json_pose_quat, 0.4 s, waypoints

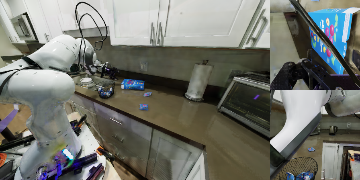R 621 405 125, 54 -75 -39, -22 32 -92, 73. Camera 49 -421 448, 63 63 -45, 71 -70 1
{"arm": {"position": [0.621, 0.405, 0.125], "rotation": [0.175, -0.253, 0.793, -0.526], "gripper": 0.073}}

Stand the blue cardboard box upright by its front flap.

{"arm": {"position": [0.623, 0.421, 0.101], "rotation": [0.171, -0.262, 0.787, -0.531]}}
